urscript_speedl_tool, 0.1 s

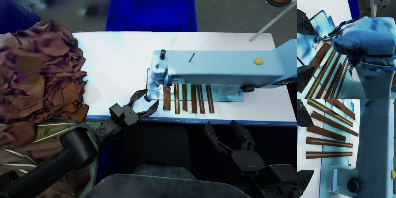R 270 446 11, -4 51 86, 100 0 5, 89. L -2 475 126, 66 35 67, 71 0 -70, 66. Camera 522, -4 97 23, 100 4 0

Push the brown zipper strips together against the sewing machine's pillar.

speedl(in_tool([0.000, 0.000, 0.000, 0.00, 0.00, 0.00]), a=5) # right
rq_move(41) # right
speedl(in_tool([-0.006, -0.006, 0.045, 0.12, -0.01, -0.02]), a=5) # left
rq_move(162) # left
